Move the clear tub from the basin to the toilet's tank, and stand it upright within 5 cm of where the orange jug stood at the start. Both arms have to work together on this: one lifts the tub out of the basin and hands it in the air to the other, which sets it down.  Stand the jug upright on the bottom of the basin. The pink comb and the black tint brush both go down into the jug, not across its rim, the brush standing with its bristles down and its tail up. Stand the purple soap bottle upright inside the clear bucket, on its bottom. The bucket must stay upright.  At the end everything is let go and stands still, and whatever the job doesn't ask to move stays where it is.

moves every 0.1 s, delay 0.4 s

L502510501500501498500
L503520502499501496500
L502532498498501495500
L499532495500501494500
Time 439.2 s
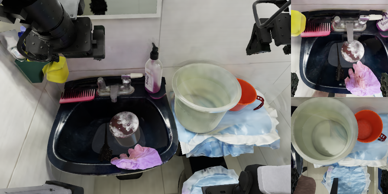C551 R576566339497589545600501504094 L464564329497589546600499508094

L497527494502501494500
L497525495503501494500
L498527496503501494500
L497530495501501495500
L497532495501501495500
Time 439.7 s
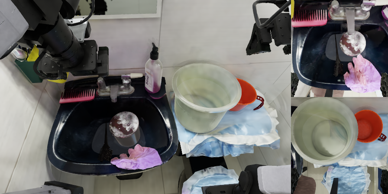C551 R576566339497589545600501504094 L463581326501593537600496509094

L497531496501501495500
L496531496501501495500
L497531497501501495500
L497532498502501495500
L498531499502502495500
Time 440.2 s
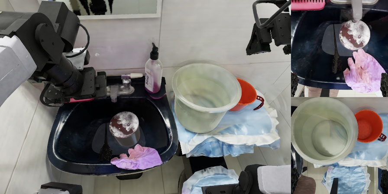C551 R576566339497589545600501504094 L461598322505595531599491511094

L498532502502502494490
L499532505502501494490
L500533506501501494494
L501537506498501494484
L501539506496501494484
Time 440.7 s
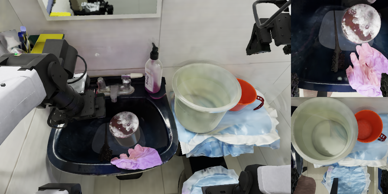C551 R576566339497589545600501504094 L459613318510596526598486514090

L502540505495501494491
L503536505495501494481
L503531505496501495482
L503525506497501495490
L502520504498501496500
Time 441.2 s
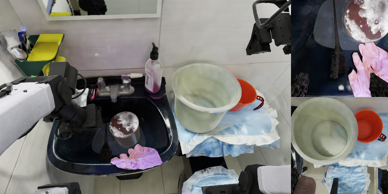C551 R576566339497589545600501504094 L459631317516597517597481517066

L502517502498500496500
L502512500498501497500
L502511499498501497492
L502510498497501497492
L502511497497500497500
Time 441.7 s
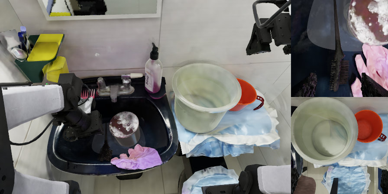C551 R576566339497589545600501504094 L459640319520597513596478518052

L502511496496500497500
L502510495496500497500
L502509495496500497500
L501506495497500498500
L501503496498501498500
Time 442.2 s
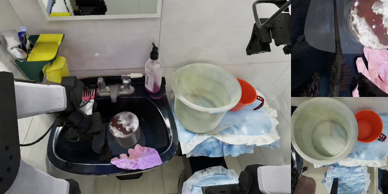C551 R576566339497589545600501504094 L459644319522597511595477519045

L501502495
L501502494497501498500
L502502494497501498500
L502502494497500498500
L501501496
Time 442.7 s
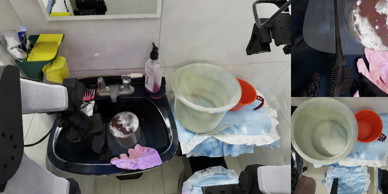C551 R576566339497589545600501504094 L459645320522597510595476519045

L501501497
L500501497
L501501497
L500500498
L500500498
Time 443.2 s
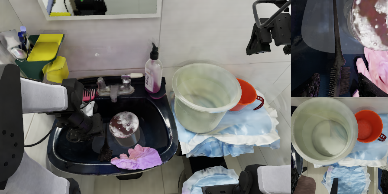C551 R576566339497589545600501504094 L460645319524597509595475519045

L500500498
L500500498
L500500498
L500500498
hold
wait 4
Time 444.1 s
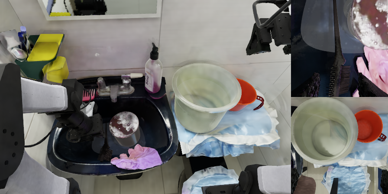C551 R576566339497589545600501504094 L460646319524597508595475519045

L502509507504499501500
L504519513507497501500
L507532512507497501491
L510538514508497501491
L508526517509498501495
L506519520509498502500
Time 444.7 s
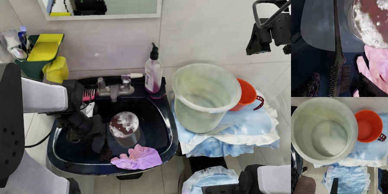C551 R576566339497589545600501504094 L460648318524597508595475520045

L504516522509498502500
L505519516506499502495
L504520510504499502495
L502513508504499502495
L501506508504499502500
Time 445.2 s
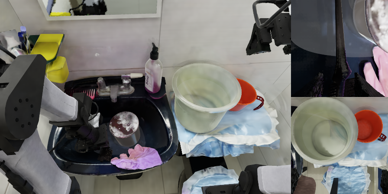C551 R576566339497589545600501504094 L464661317525597507594474521036

L500502510505499502484
L499502509504499502485
L498502508504499503476
L498502508503499503483
L497503504502501504488
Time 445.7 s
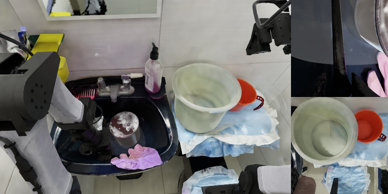C551 R576566339497589545600501504094 L465665316526596506594473521024

L496504501502503504489
L491494498502505505490
L486485493501506505490
L483472493508506509490
L482461494515506512491
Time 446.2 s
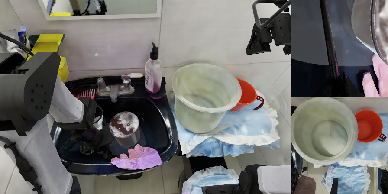C551 R576566339497589545600501504094 L466665317527596506593472525011

L487457493521507513494
L492457495522506511495
L498458498523506509495
L501457502525507508495
L506456503525510507495
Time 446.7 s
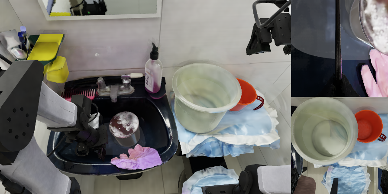C551 R576566339497589545600501504094 L462652315522595522595474518006

L508456502524512506495
L511457502523515504495
L514459501521517503495
L519461500520519501495
L524460500520521500495
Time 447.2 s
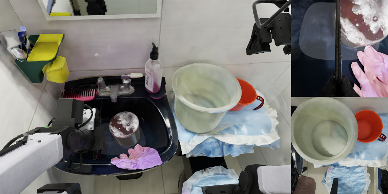C551 R576566339497589545600501504094 L464637315520586546597476501006

R499500500 L528458503522522498495
R498500499500500502500 L530455506523523497495
R488504497497500508494 L533456510523525495495
R478507495494500514494 L535456512523526494495
R466511494490499520486 L539456516524527493495
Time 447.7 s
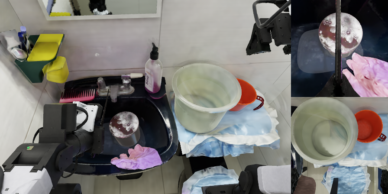C551 R576566339497589545600501504094 L470624313532573560595480474006

R459515492487499524489 L542454520525528491495
R454516490485498526485 L544456524525529490495
R453516489485497526490 L544457526526529489495
R453516488484497526485 L546456528528529488495
R453516487484497527489 L546454529529529487495
